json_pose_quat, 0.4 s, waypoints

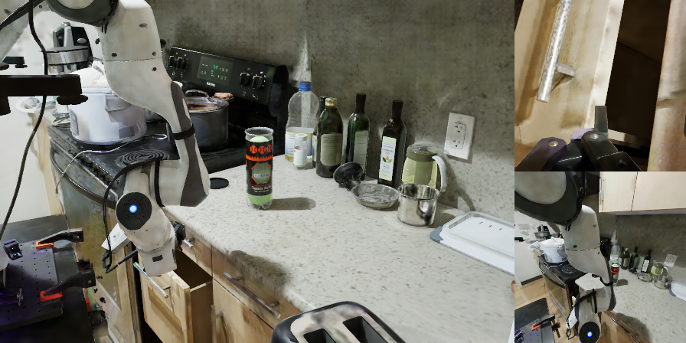R 418 49 367, 33 60 -73, 72 34 61, 53. Camera 162 -957 996, 42 83 -36, 89 -45 -1
{"arm": {"position": [0.418, 0.049, 0.367], "rotation": [0.004, 0.442, 0.817, 0.369], "gripper": 0.053}}

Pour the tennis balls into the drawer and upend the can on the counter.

{"arm": {"position": [0.433, 0.032, 0.471], "rotation": [0.190, 0.253, 0.853, 0.415], "gripper": 0.066}}
